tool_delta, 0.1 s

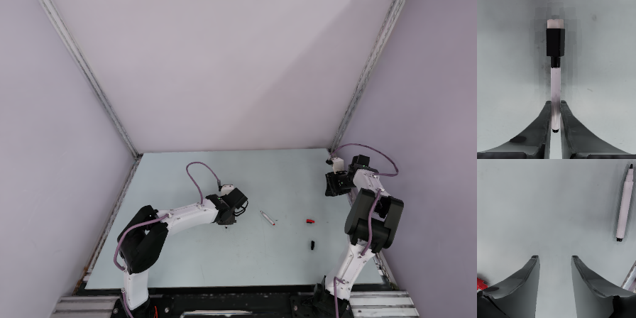R 394 796 513, -25 84 48, 94 10 32, 34. L -82 824 399, -5 87 49, 100 5 3, 8. Camera 864, -3 74 68, 100 3 0

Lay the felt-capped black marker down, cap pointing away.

R507532505493495502501 L490504512496497499492
